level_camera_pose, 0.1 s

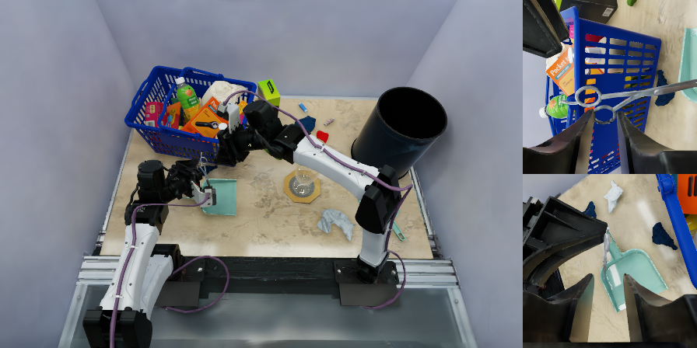R -103 712 453, -86 48 17, 37 35 86, 33. L -178 759 446, 61 39 69, -2 88 -47, 26. Camera 961, 2 87 48, 100 -2 0
R474678363414548517537535586033 L455690362561539569498588453026

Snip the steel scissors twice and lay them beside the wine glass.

R472675364413545518536535587032 L456684361564532570494593464000
